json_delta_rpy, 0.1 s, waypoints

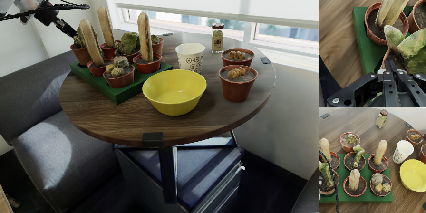R 576 258 115, 50 -35 -80, -27 -93 24, 3. Camera 229 -578 379, 52 62 -59, 71 -70 -11

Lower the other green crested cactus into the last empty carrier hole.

{"arm": {"position": {"x": -3.4, "y": -2.0, "z": -23.7}, "rotation": {"roll": 0.9, "pitch": -0.3, "yaw": 0.2}, "grip": 0.00}}
